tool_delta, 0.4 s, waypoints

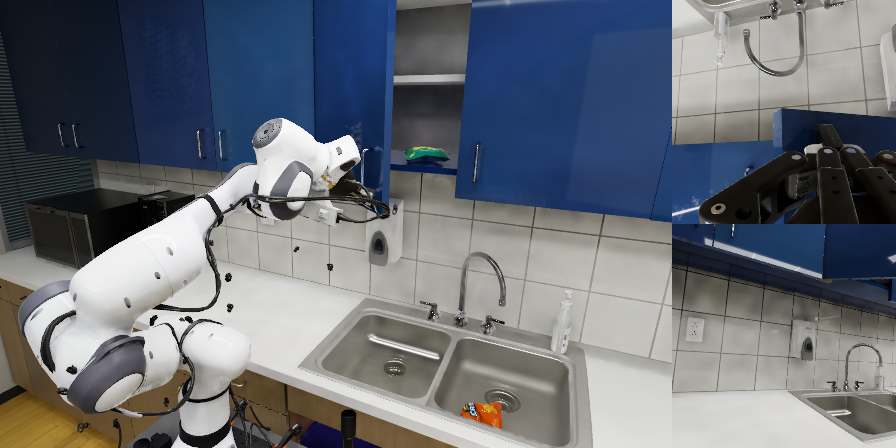R 82 241 959, 60 53 60, -70 -2 72, 0. Camera 837, 0 29 96, 100 0 0

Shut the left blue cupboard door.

R450471566498493497501
